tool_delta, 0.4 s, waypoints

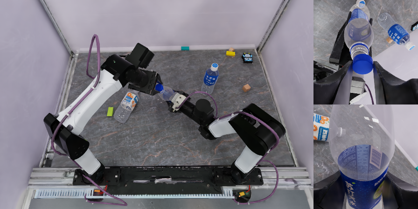R 34 797 498, -76 0 65, 56 -49 66, 47. L -19 670 459, 26 88 39, 32 -46 83, 29. Camera 948, -3 87 49, 100 3 0

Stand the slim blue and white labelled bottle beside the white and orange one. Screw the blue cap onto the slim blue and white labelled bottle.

R498500499500499500455 L497502521489500556496
